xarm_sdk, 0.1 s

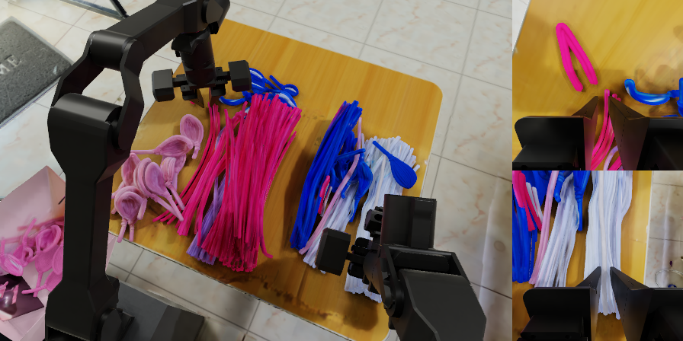R 269 -144 43, 38 3 -92, 10 -99 1, 11. L 455 256 18, 0 1 -100, 54 -84 -1, 12. Camera 89 -14 626, 39 17 -91, 39 -92 0
right.set_servo_cartesian([268.7, -144.4, 43.3, 179.4, -22.4, 6.2])
right.set_gripper_position(109)
left.set_servo_cartesian([454.9, 256.5, 18.3, -179.5, -0.2, 32.4])
left.set_gripper_position(118)

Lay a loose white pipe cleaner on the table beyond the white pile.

right.set_servo_cartesian([268.9, -144.3, 43.5, 179.4, -22.4, 6.2])
left.set_servo_cartesian([455.2, 255.4, 13.8, -179.6, -0.1, 32.4])
left.set_gripper_position(117)
